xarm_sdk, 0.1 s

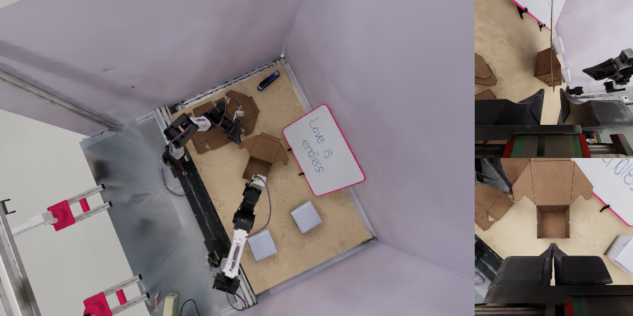R 305 -3 196, 56 51 -65, 67 -74 0, 0. L 344 232 101, 46 -88 -12, -29 -28 92, 37. Camera 236 43 1490, 4 8 -100, 89 -45 0
right.set_servo_cartesian([305.4, -2.8, 196.2, 180.0, -49.5, 42.2])
right.set_gripper_position(0)
left.set_servo_cartesian([344.2, 231.5, 100.7, 97.5, -22.4, 25.0])
left.set_gripper_position(349)

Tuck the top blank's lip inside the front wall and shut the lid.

left.set_servo_cartesian([377.1, 209.5, 108.0, 97.0, -23.5, 26.3])
left.set_gripper_position(359)
